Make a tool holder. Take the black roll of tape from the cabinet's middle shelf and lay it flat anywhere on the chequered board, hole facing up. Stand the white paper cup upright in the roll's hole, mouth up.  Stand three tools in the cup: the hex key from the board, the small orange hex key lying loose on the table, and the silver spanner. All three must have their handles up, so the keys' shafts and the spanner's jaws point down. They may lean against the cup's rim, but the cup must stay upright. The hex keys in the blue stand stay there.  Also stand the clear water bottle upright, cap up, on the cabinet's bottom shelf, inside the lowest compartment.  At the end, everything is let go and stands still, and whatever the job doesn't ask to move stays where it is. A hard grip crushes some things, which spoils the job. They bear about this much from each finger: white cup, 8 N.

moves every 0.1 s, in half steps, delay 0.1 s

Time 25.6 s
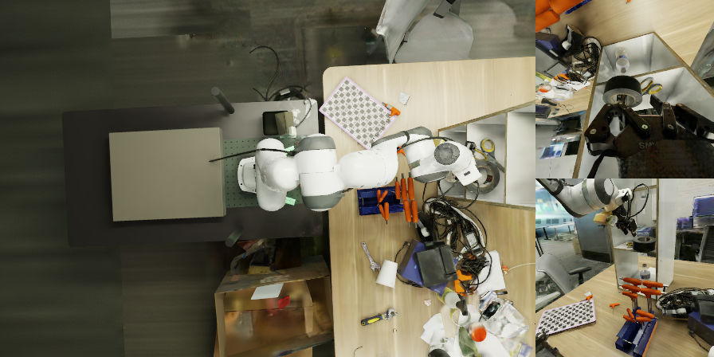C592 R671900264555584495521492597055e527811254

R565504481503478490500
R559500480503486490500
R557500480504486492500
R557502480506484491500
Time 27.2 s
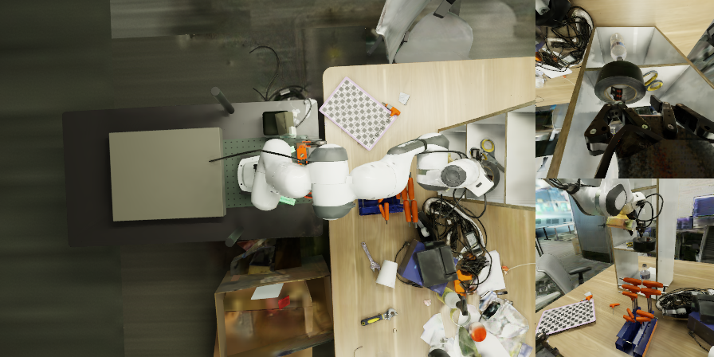C592 R682903261559580509501489599055e535816248

R495496503
R494496502
R493498500
R493498500
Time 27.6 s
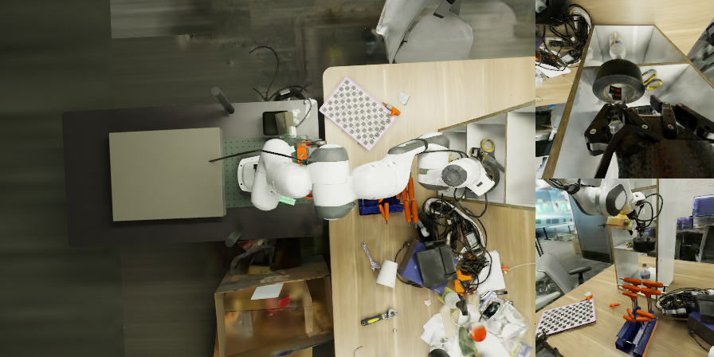C592 R682902262559580509500489599055e535816248

R493498500
R493498500
R493498500
R493498500
R493500500
R492502499
R492504499
R493504497
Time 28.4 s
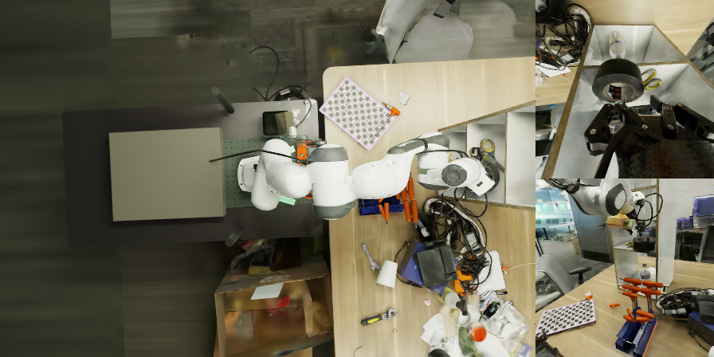C592 R682902262559580509500489599055e535816248

R496502498
hold
hold
hold
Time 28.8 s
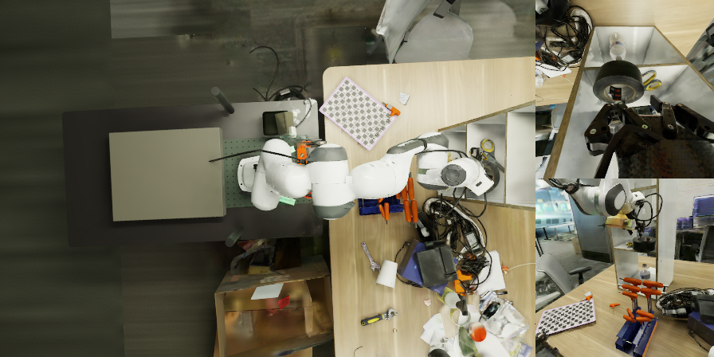C592 R681902262559580509500489599055e535815248

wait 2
R506520508
R514540517501500502500
R527558518
R544570518
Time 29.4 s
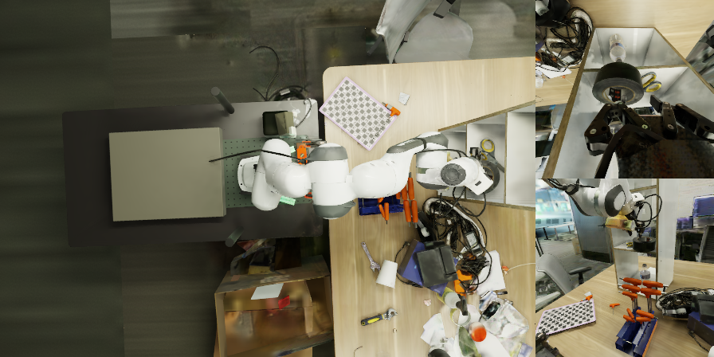C592 R681905263558581509500489599055e536816249

R551562510
R558550506
R551532503
R543516502
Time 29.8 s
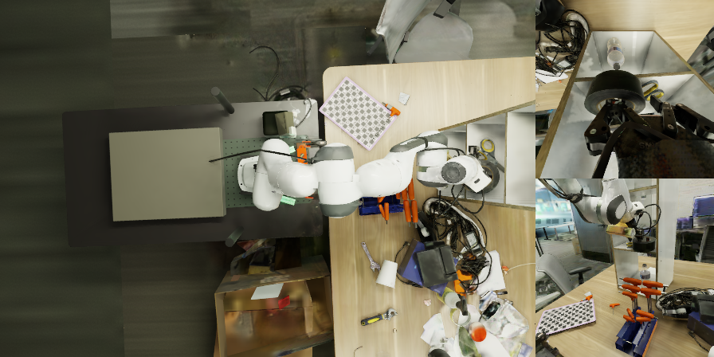C592 R683913264556582509500489599055e540819249

R536506502
R531502503
R530502501499500496460
R527504500499500496460
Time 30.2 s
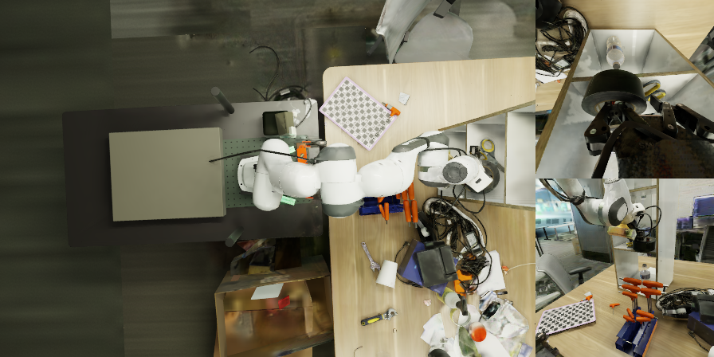C592 R685913264557582509500489599053e542821249

R524506500499500496460
R520506501500500497460
R513504501502500499467
R506504501500500500470
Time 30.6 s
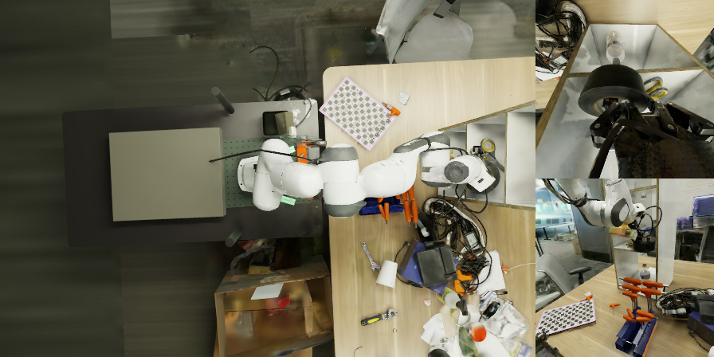C592 R688913264558581509500489599031e543822249

R500504500500500500470
R497504502500500500470
R496504501
R496504501
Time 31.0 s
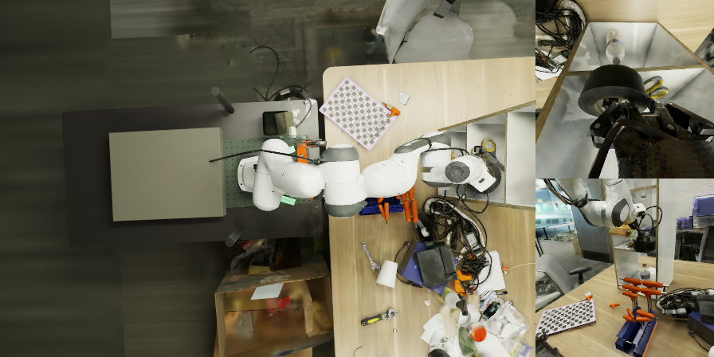C592 R688914264559581509500489599031e544822249

R496504501
R496504501
R488480501
R484456502
R462452502
R445450502
R431448500
R433452496
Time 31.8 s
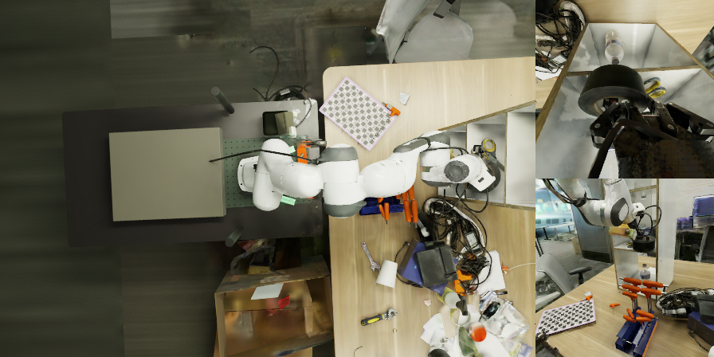C592 R685912265558581509500489599031e541820249

R435454494
R442458494
R445460495
R451462496
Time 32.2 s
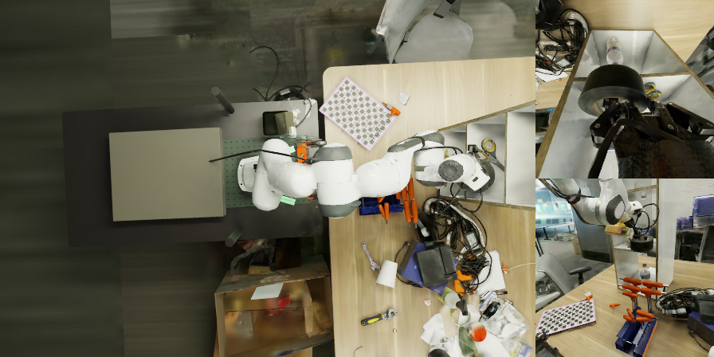C592 R680911265558581509500489599031e538818249

R455462495
R457460494
R457460494
R461460493
